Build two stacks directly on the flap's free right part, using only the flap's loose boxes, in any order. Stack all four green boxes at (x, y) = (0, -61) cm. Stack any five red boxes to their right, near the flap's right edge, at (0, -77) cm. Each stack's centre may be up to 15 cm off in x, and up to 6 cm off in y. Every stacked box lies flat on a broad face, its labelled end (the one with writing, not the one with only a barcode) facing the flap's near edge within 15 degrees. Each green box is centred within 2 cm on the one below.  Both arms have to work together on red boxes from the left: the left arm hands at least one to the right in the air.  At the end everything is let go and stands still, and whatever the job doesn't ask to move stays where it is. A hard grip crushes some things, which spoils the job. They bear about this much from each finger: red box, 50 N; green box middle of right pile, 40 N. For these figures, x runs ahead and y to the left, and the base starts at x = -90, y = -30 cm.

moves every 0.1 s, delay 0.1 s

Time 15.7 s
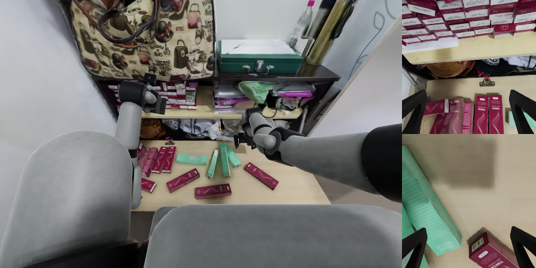C546 R565662377499600508600502495089e555572305 L443592383487567573598520499089e446592280

R581528483506511497500e532534477
R590522481508510495500e535535471
R595517477510509494500e538536465
R596512472511506493500e540534458
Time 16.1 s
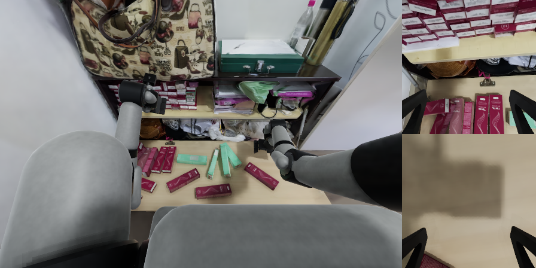C546 R594669373503598519598501482089e566583296 L443592383487567573598520499089e446592280

R593504467510502491500e541531452
R584495466510497489500e541526447
R568486469510492489500e540520444
R550482471508487490500e539513442
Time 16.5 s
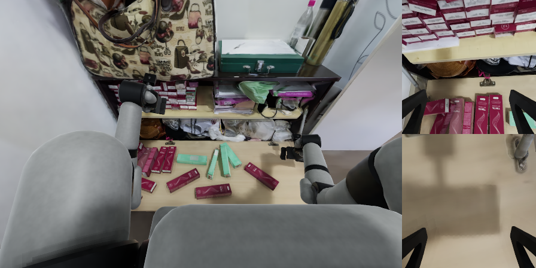C546 R631666363514591539598492482089e584594276 L443592383487567573598520499089e446592280

R528481474506483491500e537506443
R505482477505479493500e534500444
R482486478502475495500e531494447
R463493476499472498500e528489453
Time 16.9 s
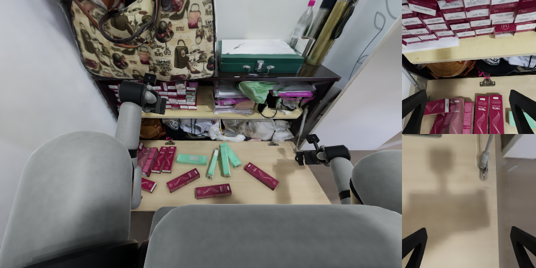C546 R636656357511585551599485504089e596595257 L443592383487567573598520499089e446592280

R447500474497471501500e526485459
R438505469495472503500e523482465
R432509465494473504500e520482471
R433510462493476505500e516483477
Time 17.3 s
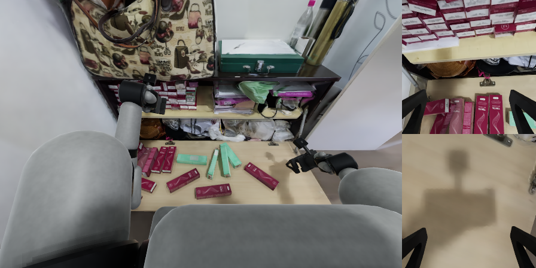C546 R610654347485586549588489547089e606589241 L443592383487567573598520499089e446592280

R438511461492479506500e513484483
R448510464493483506500e511487488
R461508471495487505500e508490491
R476506480496492503500e504494495
